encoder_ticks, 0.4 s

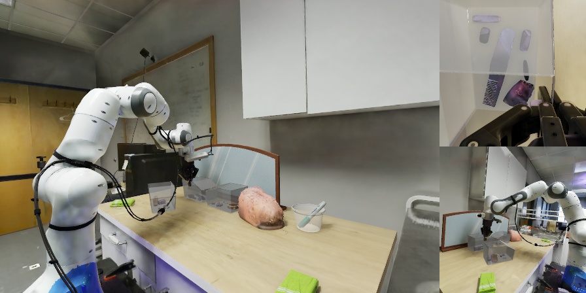R joints 11 24 14 -99 -11 126 -55, 626 263 94, 9 -1 -100, -99 9 -9, 4. Camera -133 -703 352, 72 69 -4, 69 -72 -3
2178,2321,2205,925,1928,3484,1418,4

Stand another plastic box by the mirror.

2178,2321,2205,925,1928,3485,1418,18
